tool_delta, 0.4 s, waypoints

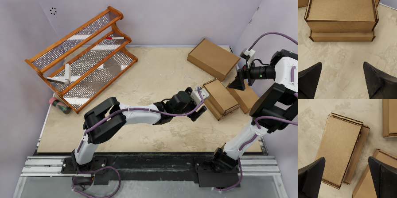R 424 692 486, -63 65 42, 66 17 73, 80. L 239 748 377, 82 36 44, 47 -1 -88, 77. Camera 861, 0 88 48, 100 -1 0

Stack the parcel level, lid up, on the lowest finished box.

done
